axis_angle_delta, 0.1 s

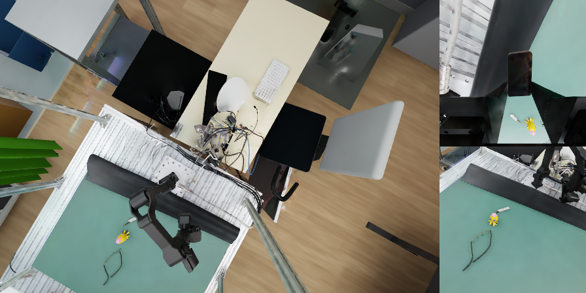R 264 -54 139, 1 -17 -99, 80 -59 11, 34. Camera 42 332 969, -4 3 -100, 58 81 0

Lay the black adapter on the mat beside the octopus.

position: -0.3 -5.9 0.1; rotation: 0.05 -0.06 -1.00 18.1; gripper: 0.0
